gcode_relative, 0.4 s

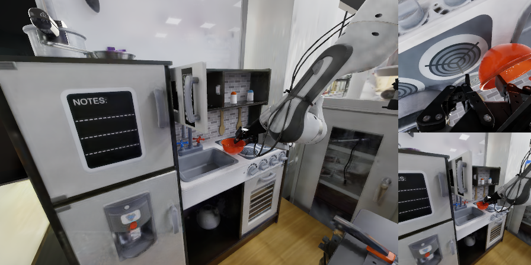R 590 -174 42, 72 8 -69, 26 89 37, 49. Camera 144 334 312, 80 -51 -31, -54 -84 -4

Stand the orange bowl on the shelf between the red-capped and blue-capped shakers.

G91 G1 X-0.7 Y0.2 Z0.2 A0.1 B-0.2 C-0.3 S0.4
